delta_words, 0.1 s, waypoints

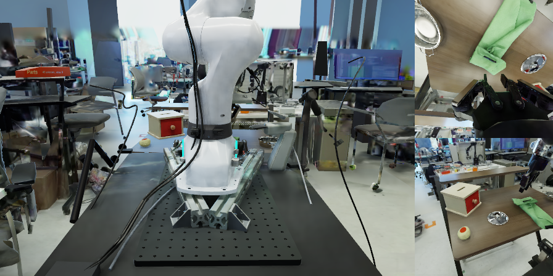R 75 320 1402, -11 96 26, -96 -3 -29, 40. Camera 413, 0 27 96, 100 0 0

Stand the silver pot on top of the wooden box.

R right 80 up 10 near 40 tipnear 6 cw 6 tipright 1 close 3
